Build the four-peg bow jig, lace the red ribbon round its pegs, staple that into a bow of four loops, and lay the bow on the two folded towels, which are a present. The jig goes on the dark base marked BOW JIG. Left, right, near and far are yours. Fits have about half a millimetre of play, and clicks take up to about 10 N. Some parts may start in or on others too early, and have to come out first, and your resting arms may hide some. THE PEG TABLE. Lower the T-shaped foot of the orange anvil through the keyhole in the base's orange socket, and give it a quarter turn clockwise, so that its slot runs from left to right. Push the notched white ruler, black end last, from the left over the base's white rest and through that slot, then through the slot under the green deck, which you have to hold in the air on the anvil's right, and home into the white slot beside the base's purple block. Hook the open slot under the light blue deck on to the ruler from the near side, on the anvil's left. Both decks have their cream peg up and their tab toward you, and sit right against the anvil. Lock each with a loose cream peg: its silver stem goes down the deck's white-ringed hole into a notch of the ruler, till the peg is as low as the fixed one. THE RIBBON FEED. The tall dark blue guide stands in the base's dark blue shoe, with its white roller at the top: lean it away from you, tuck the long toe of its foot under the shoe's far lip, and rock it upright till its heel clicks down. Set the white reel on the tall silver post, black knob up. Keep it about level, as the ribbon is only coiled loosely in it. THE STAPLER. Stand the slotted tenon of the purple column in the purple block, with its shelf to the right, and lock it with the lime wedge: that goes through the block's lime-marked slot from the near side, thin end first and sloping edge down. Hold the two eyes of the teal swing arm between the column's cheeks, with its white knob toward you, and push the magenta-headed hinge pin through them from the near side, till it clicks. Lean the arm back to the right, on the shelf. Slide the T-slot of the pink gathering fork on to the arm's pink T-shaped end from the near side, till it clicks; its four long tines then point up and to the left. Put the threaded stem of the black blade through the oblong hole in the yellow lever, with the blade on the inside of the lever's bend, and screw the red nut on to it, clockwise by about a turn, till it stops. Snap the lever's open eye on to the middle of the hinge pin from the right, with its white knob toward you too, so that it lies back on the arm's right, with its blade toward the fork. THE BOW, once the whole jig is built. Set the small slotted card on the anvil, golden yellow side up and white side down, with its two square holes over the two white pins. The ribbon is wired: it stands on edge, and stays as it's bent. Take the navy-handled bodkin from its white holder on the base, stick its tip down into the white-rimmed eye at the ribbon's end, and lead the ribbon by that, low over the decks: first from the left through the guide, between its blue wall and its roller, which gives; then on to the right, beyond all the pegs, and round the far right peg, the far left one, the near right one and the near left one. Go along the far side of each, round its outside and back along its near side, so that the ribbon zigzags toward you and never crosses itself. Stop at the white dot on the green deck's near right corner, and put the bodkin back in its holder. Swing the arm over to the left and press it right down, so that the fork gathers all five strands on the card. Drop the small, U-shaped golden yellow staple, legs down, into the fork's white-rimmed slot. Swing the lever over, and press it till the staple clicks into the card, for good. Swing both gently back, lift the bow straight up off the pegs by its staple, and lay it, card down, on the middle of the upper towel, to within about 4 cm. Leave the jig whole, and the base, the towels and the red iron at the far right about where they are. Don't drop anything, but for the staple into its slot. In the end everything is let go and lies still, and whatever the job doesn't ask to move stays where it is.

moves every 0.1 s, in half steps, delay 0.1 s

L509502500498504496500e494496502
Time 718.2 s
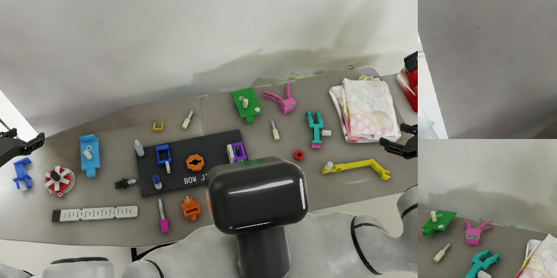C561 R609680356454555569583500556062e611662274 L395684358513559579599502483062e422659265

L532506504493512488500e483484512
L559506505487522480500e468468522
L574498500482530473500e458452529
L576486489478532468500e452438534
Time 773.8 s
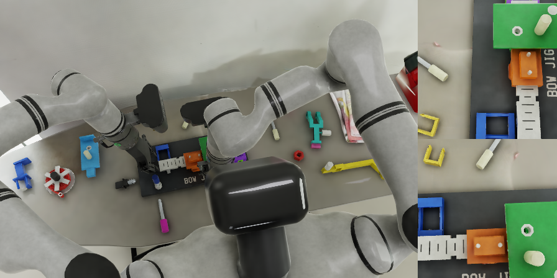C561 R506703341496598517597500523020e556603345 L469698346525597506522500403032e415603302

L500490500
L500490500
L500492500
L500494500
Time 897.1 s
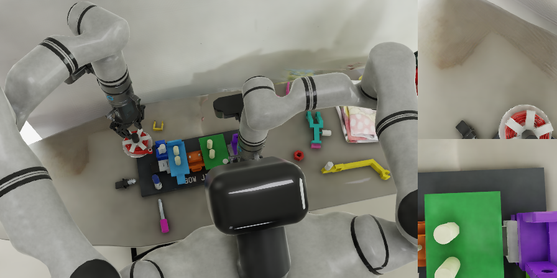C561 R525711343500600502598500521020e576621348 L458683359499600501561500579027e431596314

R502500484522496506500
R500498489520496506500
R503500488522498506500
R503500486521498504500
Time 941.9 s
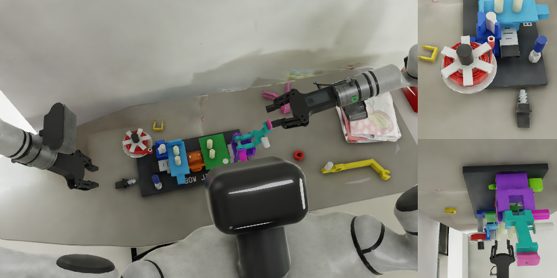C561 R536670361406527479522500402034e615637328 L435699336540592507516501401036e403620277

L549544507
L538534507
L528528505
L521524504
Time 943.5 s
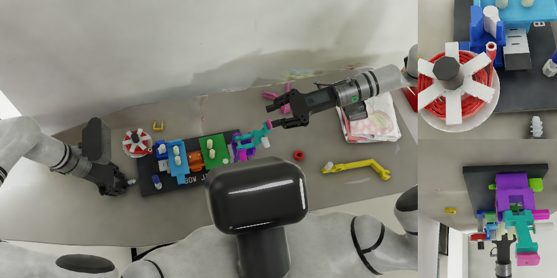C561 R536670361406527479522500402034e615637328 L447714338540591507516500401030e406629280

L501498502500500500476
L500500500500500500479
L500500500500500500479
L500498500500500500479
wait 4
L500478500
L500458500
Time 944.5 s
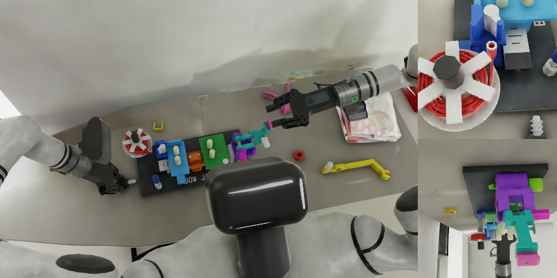C561 R536670361406527479522500402034e615637328 L447714338540592506516500401022e406629280

L499440503
L498434501
L496458502
L496486500
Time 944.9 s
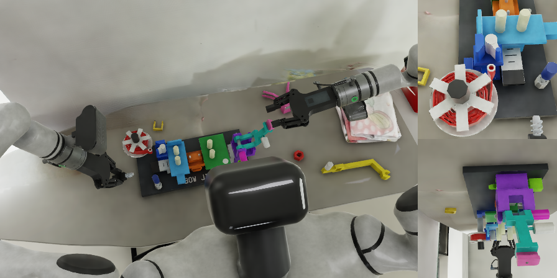C561 R536670361406527479522500402034e615637328 L447703338540591506516500401022e405623280

hold
hold
hold
L502498504502498499490e498498494
L507486512510494498490e494492481
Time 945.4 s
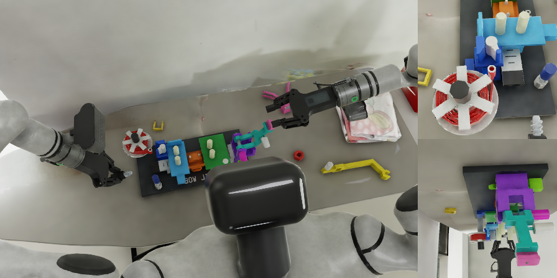C561 R536670361406527479522500402034e615637328 L447701338540592507516500401022e404622279

L515470520519490494490e488486462
L524454525524486490490e486476447
L533440521525482487490e486468438
L545428513528482484490e488460431
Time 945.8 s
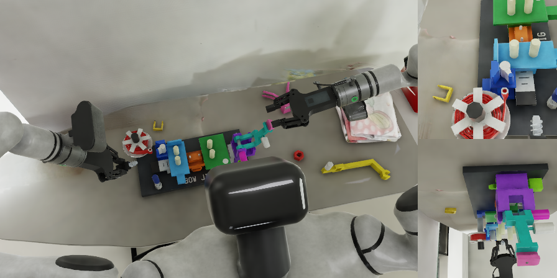C561 R536670361406527479522500402034e615637328 L452694342544587522524513404022e402619272

L555424500525484483490e492454427
L562424486520484480490e499448433
L570428476515486480490e503448437
L568438466511488480490e507450447
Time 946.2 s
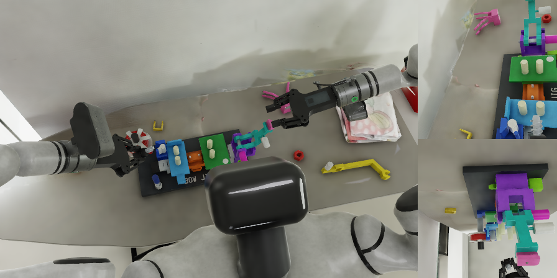C561 R536670361406527479522500402034e615637328 L464679342551576540535524409022e401611260

L563450464507492482490e510456457
L547466469503494486490e509464470
L529480481500496491490e506478484
L508492494e502490495
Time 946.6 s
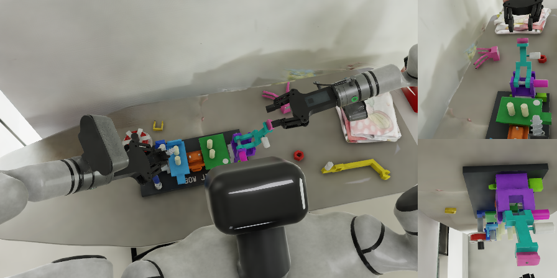C561 R536670361406527479522500402034e615637328 L478668335559566547544523413022e402602251

hold
hold
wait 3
L499500507502498499490e500502500
L500500524505492491490e498520501
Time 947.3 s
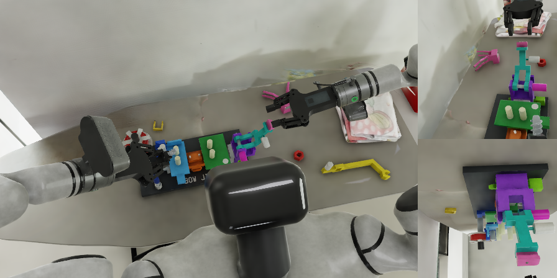C561 R536670361406527479522500402034e615637328 L479668334559565548545522414022e403602250

L501504543510486483490e496544500
L500506561513480475490e495568498
L503512566515474469490e498588496
L508518569518472466490e507602495
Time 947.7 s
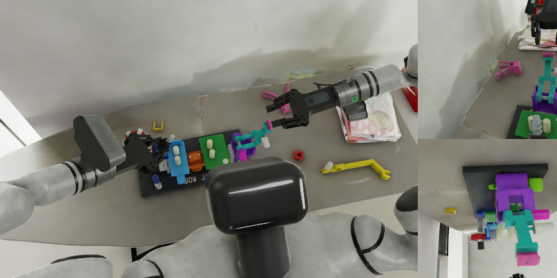C561 R536670361406527479522500402034e615637328 L478669344560554559558522421022e402611250

L517526560520472465490e518612497
L527528552520472465490e529618496
L546526537518474466490e541616500
L561516526518478466490e549610503
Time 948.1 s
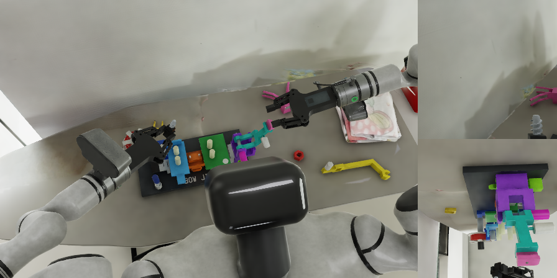C561 R536670361406527479522500402034e615637328 L480675354557535575575517435022e405630249

L575504513519482468490e557600506
L580490504517484469490e561590504
L581476495517488473490e563578503
L571468493516490476490e556562504
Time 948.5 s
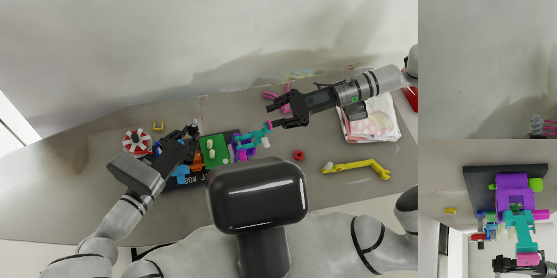C561 R536670361406527479522500402034e615637328 L493678357551514585585507448022e416650250

L556470493514494483490e544544505
L535476496509496490490e528526503
L514488498502498495490e512510502
L504496500
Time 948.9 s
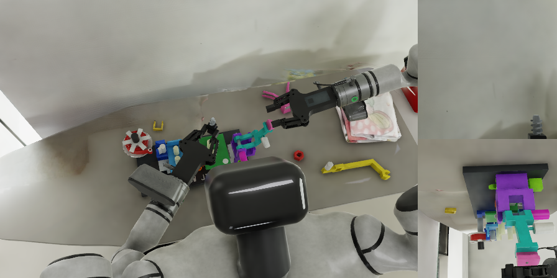C561 R536670361406527479522500402034e615637328 L504673355548500588588501452022e424659251

hold
L502496499
L502496499
hold
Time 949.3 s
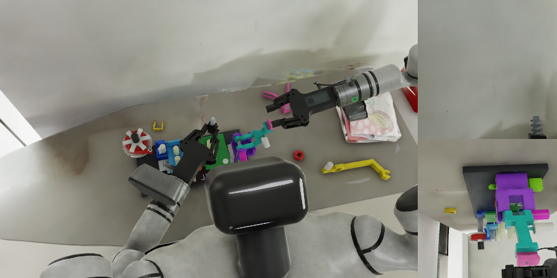C561 R536670361406527479522500402034e615637328 L505673356547500588588500453022e425659251

hold
hold
R500488500500500500495
R500476500500500500495
R499468503500500500495
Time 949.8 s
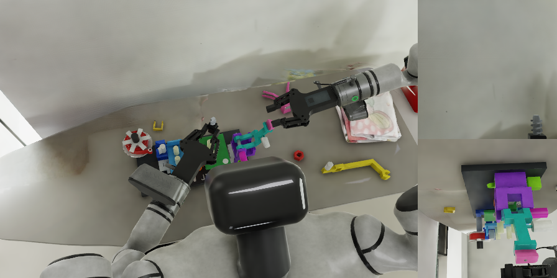C561 R536668361406527478523500403032e616636328 L505673355547500588588500453022e425659251

R501470502500502500495
R501470502502502499495
R502472504
R502470504
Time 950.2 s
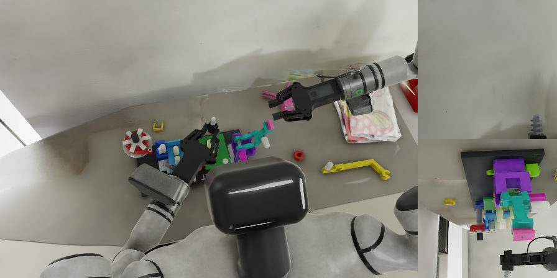C561 R536663361406527479522500402026e618634327 L505673355548500588588500452022e425659251

R501476502
R499488503536490508500
R499498503573478516500
R499500498580476520500
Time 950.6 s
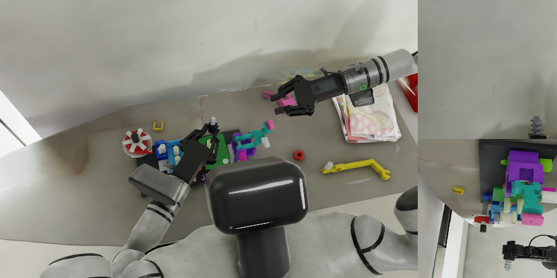C561 R537658362406528479527520406025e619632327 L505673355548500588588500452022e425659251

R497498497580476520500
R498502496581476517500
R499502498581476517500
R499502498580476520500
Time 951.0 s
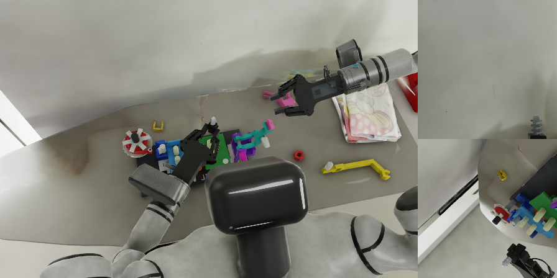C561 R536658362406528479534574443025e618635327 L505673355548500588588500452022e425659251

R499500498580476520500
R499500498543486510500
R499500498510496502500
hold
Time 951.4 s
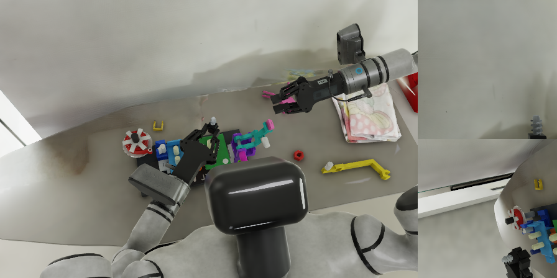C561 R537658361406527479531594483025e617637327 L505673355548500588588500452022e425659251

hold
hold
R501506497503498497500e502498499
R509520490513492490500e506492498
R518538481527486482500e514484496
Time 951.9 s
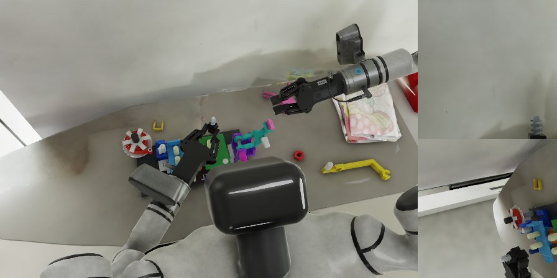C561 R537659361407529478532594486025e617636327 L505673355548500588588500452022e425659251

R533556475538478473500e521476493
R552574473548472464500e525470491
R569582474553462457500e528464488
R590586476558454453500e528458488
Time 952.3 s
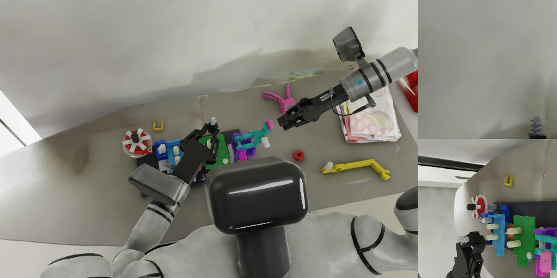C561 R544672355420555474550584522025e621631325 L505673355548500588588500452022e425659251

R607584480559446450500e530452485
R623576486556440449500e529450481
R633562495552434449500e527448482
R635546500547430451500e524448481
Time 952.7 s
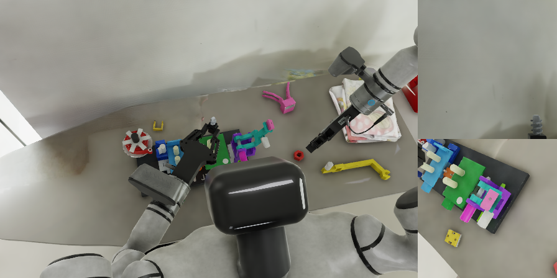C561 R563687351451584477553550568025e626623323 L505673355548500588588500452022e425659251

R632530504540430452500e521448478
R624516505533432455500e518450477
R609504509526434460500e515454478
R592496510520442465500e512460482
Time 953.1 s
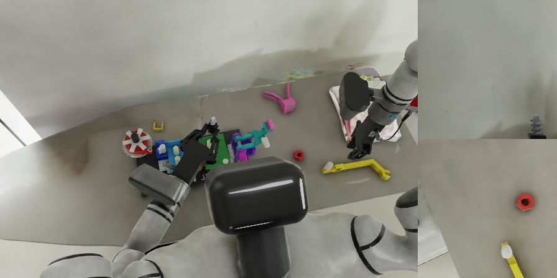C561 R589694351491599490518511598025e630613319 L505673355548500588588500452022e425659251

R571492508513452470500e507468486
R553492506509466476500e504476489
R530494504505480487500e503486492
R512498502503492497500e502494495
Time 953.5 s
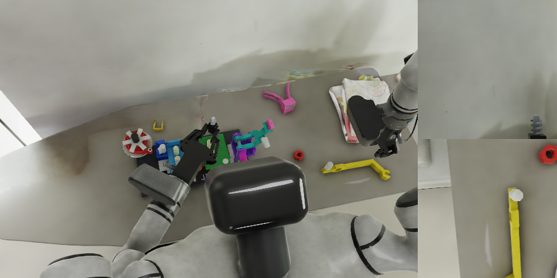C561 R604693353515599502483501598025e631607317 L505673355548500588588500452022e425659251

hold
hold
hold
hold
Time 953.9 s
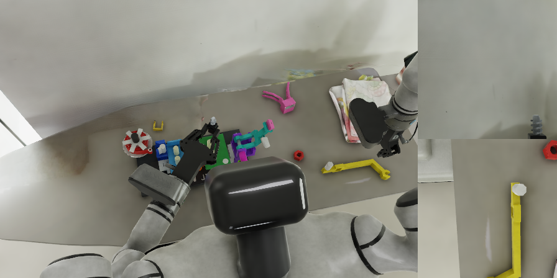C561 R606692353516599504479500598025e632606316 L505673355548500588588500452022e425659251

R493508499
R483518496
R476522495
R474522496
R477522497
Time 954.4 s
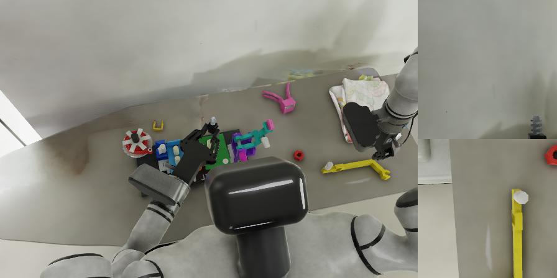C561 R603696352516599504480500598025e631608317 L505673355548500588588500452022e425659251

R478522494
R479520496
R481522495
R481522495
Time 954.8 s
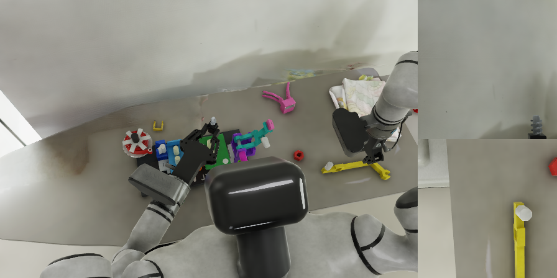C561 R599699352516599504480499598025e630612320 L505673355548500588588500452022e425659251

R482524495
R483522496
R483520496
R483518496
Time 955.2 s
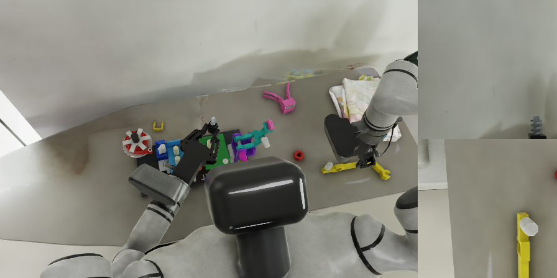C561 R596704351516599504480500598025e628616322 L505673355548500588588500452022e425659251

R486516497
R488512498
R493512499
R497514499
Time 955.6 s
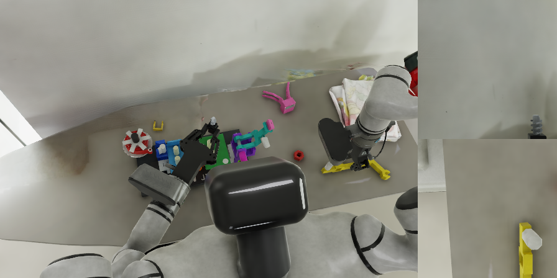C561 R594707350516599504479500598025e627619323 L505673355548500588588500452022e425659251

R499514498
R499514498
R499512498
R499512498
